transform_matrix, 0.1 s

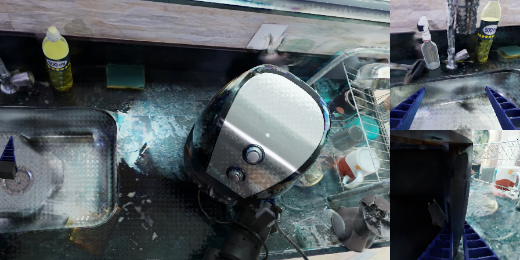R 306 -457 63, 79 -61 -7, -61 -79 0, 16. L 438 214 103, 95 -15 -28, -16 -99 1, 103. Camera 146 -19 866, 36 -28 -89, -11 -96 26
right matrix: 0.057 -0.611 0.789 0.306 -0.042 -0.791 -0.610 -0.457 0.998 0.002 -0.071 0.063; gripper: 0.016
left matrix: 0.276 -0.158 0.948 0.438 -0.037 -0.987 -0.154 0.214 0.960 0.008 -0.278 0.103; gripper: 0.103

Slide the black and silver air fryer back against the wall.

right matrix: 0.057 -0.604 0.795 0.309 -0.041 -0.797 -0.603 -0.453 0.997 0.002 -0.071 0.064; gripper: 0.001
